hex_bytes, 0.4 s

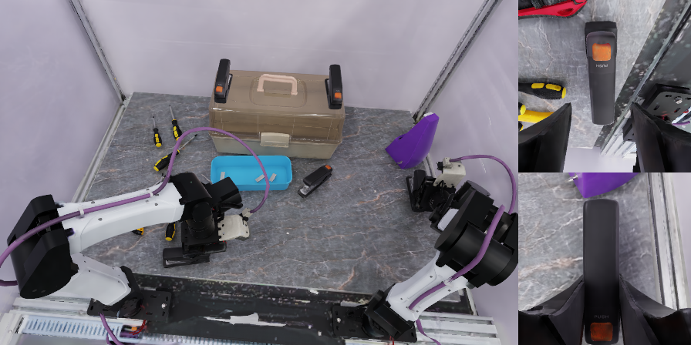R 509 805 469, 9 46 88, 100 0 -10, 29. L -156 752 277, 0 100 -2, 15 -2 -99, 53. Camera 854, 1 83 55, 100 -1 0

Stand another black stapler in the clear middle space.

800808809804809806FFF8038038027F08007FC64B
